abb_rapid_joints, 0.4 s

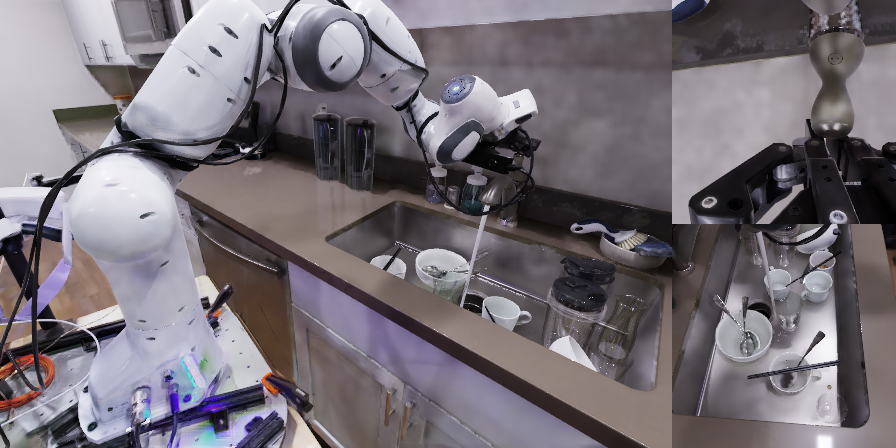R joints -9 43 5 -87 16 190 -16, 891 -118 231, 86 -10 -51, 12 99 1, 11. Camera -17 -500 467, 52 72 -46, 80 -60 -2
MoveAbsJ [-9.0,42.6,4.9,-86.5,16.3,190.0,-16.4], vmax, fine, tool0;
g_MoveTo 10.9;

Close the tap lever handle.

MoveAbsJ [-10.4,40.9,6.7,-90.2,15.4,190.2,-17.6], vmax, fine, tool0;
g_MoveTo 10.8;
